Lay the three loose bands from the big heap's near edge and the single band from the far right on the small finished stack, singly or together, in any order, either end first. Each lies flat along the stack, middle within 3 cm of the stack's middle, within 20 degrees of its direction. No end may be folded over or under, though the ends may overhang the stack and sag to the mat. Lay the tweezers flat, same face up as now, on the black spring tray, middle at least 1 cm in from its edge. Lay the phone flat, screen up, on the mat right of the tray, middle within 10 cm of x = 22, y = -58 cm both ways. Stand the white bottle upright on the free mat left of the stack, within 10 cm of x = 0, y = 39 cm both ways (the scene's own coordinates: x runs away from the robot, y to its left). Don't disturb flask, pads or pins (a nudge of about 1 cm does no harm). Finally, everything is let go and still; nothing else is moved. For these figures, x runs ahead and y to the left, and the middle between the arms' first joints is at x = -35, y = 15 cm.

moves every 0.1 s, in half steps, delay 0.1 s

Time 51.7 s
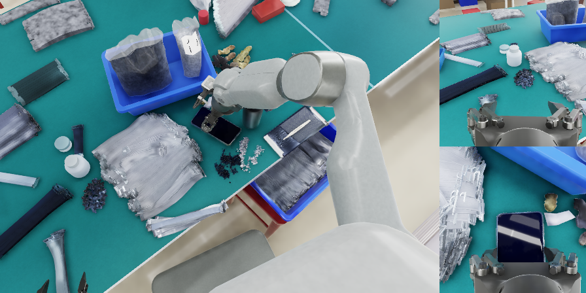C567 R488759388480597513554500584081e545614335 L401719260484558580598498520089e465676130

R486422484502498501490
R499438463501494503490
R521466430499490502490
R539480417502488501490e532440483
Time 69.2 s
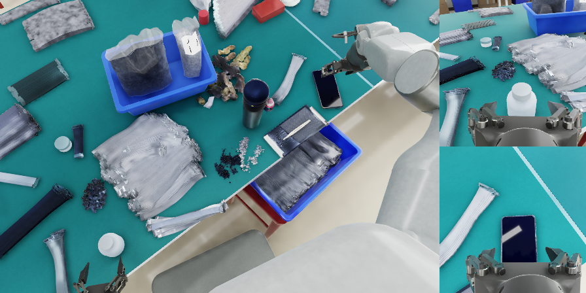C567 R598742427496595532599499513089e592616329 L416739271485554583598500518089e428660129

done
